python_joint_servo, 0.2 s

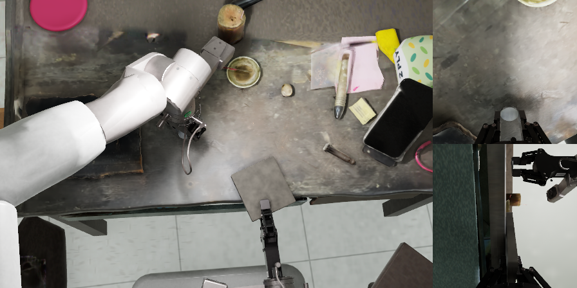R joints -22 16 -43 -77 -66 35 -49, 313 -96 6, 100 6 1, -1 -1 100, 12. L joints -85 7 117 -61 -132 61 28, 466 51 31, -1 0 -100, -59 -81 1, 26. Camera 162 6 1023, 27 -2 -96, -6 -100 0
right.servo_j([-0.387, 0.271, -0.751, -1.341, -1.156, 0.617, -0.854])
right.gripper.move(0.012)
left.servo_j([-1.481, 0.122, 2.042, -1.060, -2.299, 1.057, 0.496])
left.gripper.move(0.026)

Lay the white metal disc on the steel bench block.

right.gripper.move(0.000)
left.servo_j([-1.488, 0.122, 2.040, -1.058, -2.297, 1.057, 0.495])
left.gripper.move(0.019)
